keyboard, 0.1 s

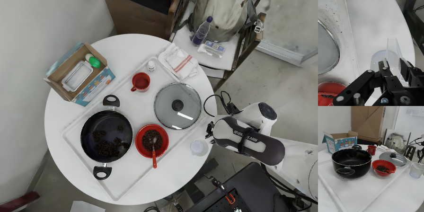R 241 902 10, -31 92 -25, 63 0 -78, 25. Camera 981, 0 98 18, 100 0 0

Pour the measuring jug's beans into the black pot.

> x25
